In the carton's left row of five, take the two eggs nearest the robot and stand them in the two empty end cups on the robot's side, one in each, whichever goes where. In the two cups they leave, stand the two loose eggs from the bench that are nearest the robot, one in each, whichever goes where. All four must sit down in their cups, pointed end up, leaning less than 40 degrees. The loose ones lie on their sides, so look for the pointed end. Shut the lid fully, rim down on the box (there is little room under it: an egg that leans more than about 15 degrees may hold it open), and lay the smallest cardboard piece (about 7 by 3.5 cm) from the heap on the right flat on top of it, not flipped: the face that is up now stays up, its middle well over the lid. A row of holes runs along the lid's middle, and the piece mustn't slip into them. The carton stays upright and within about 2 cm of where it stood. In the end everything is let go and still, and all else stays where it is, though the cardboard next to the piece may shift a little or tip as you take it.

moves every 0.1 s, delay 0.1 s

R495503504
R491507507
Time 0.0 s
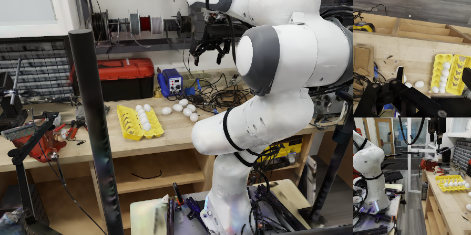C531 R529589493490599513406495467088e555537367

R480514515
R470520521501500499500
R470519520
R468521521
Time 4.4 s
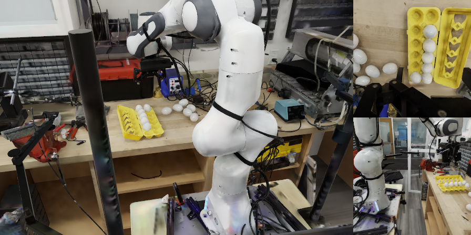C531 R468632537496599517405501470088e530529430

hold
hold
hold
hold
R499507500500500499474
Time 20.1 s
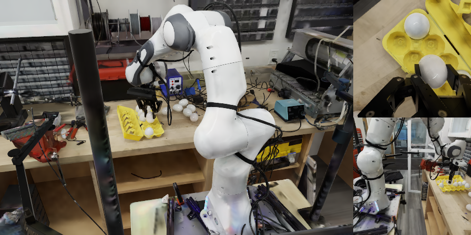C531 R467674539502600498413503550044e517545453

R522493470503550502490
R521497470503549502490
R521500471503548502490
R516512475503537502490
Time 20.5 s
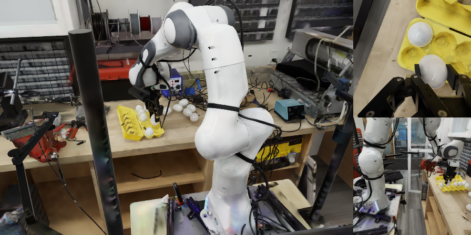C531 R474675533502600498448503585044e518541449

R511522480503526502490
R506526485502515502490
R503527490502508502490
R500523494502505502490
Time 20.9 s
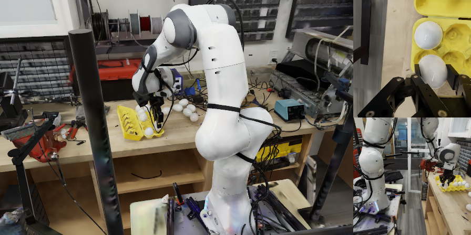C531 R477681528502600498465503594044e517541448

R499520496503503502490
R499512497503502502490
R498506497503502502490
R498501497502502502490
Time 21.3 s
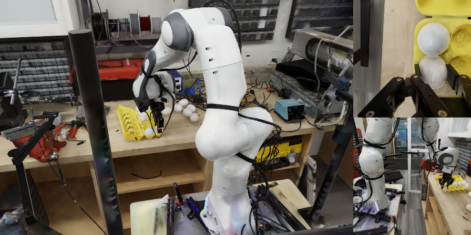C531 R477686528502600498466503594044e516543450

R499500497502502502490
R499500497502502502490
R499500497502502502490
R499500497
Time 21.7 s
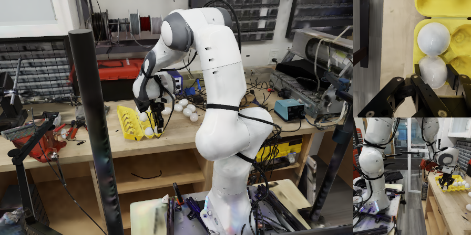C531 R476686528501600498468502595044e516543450

R500500497
R500500496
R500500496
R500500497
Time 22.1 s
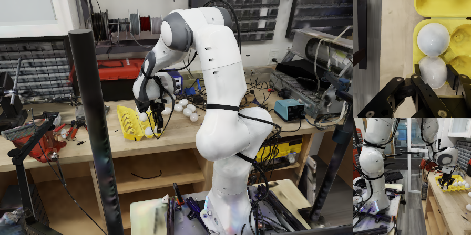C531 R476686528500600500468500595044e515543450

R500500497
R501500497
R501500497
R501500497
R501500498
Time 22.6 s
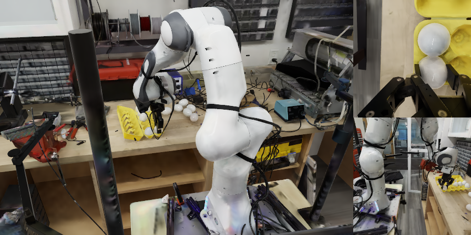C531 R476686528500600500468500595044e515543450

hold
hold
hold
R501500499500500500519
R501500499500500500519
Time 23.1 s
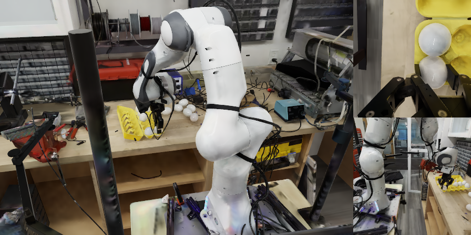C531 R476686528500600500468500595044e515543449

R501500499500500500519
R500498501500500500513
R498496504501500500505
R498496505
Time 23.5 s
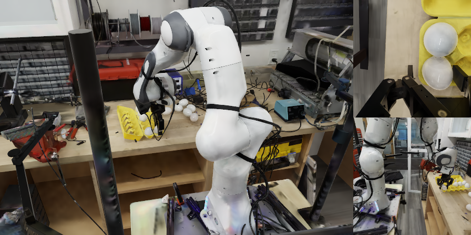C531 R477687526500600499468501595063e515543449

R498496505
R498497505
R499498504
R499500504
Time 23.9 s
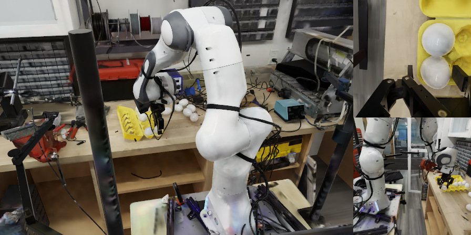C531 R477686527500600500468500595063e516542449

R500501503
R500501502
R500494501
R500487501
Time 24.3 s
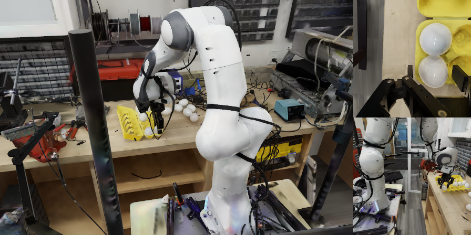C531 R476686527500600500468500595063e516542448

R501469500
R502452499
R517445509503510504494
R531446519507520509494
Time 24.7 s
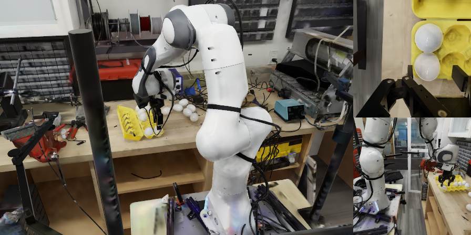C531 R476676530498600502470497595062e519539445

R549466528509531516495
R560486533511538521500
R566501537511541525500
R565508537509539525500
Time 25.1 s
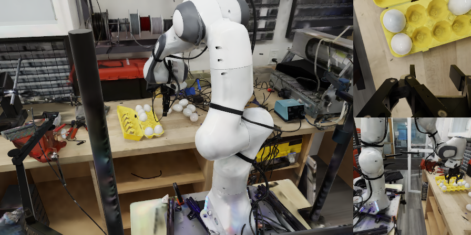C531 R490667542481597516508485599057e526535442

R547508525507528518500
R543508528505526519500
R527507520504518514500
R534508530504523519500
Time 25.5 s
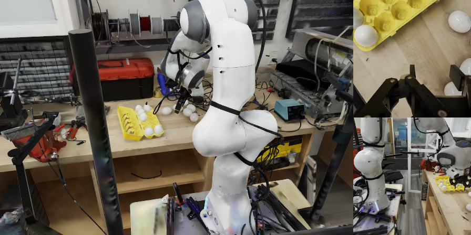C531 R504668550468590529541486590057e532536446

R542508540503527524500
R551509549502531530500
R549515550501527530500
R543520550501524529500
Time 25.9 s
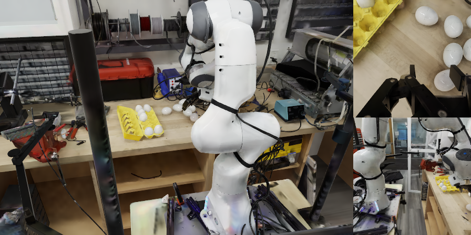C531 R517668560456579542568499573057e537539452

R524531542500516522500
R508539534500510515500
R496538525500505508500
R491533518500502504500
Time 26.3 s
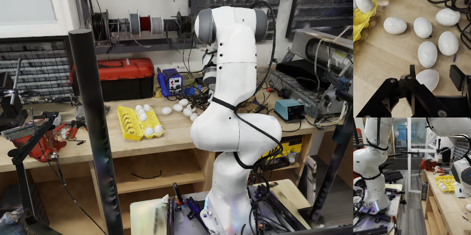C531 R524676570449571549577513562057e542545461

R492521513
R497512509
R500506506
R501505504
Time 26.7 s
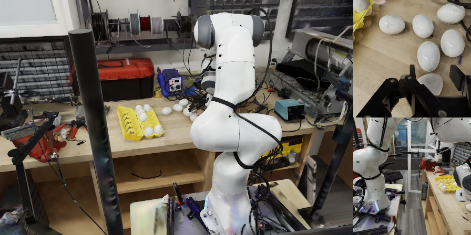C531 R522680572448570549577514562057e542549465

R501505503
R501506502
R502506502
R502505501
